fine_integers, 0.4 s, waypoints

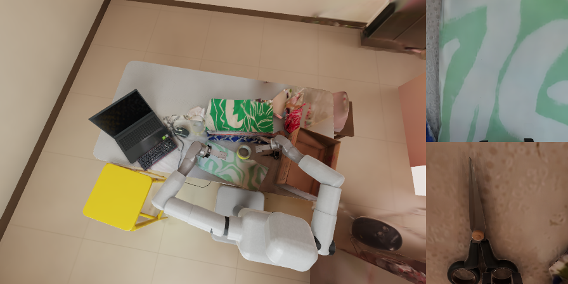R 497 -131 20, 3 -28 -96, 99 16 -2, 18. L 402 353 74, 13 -17 -98, -98 15 -15, 33. Camera 149 284 1251, 27 5 -96, 16 -99 0
49669,-13066,2006,18859,22305,-2871,1782,40174,35288,7447,20071,-23742,3341,3282

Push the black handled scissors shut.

49282,-13012,1713,18911,22407,-2988,1835,39734,39977,6932,19291,-24738,2292,3338
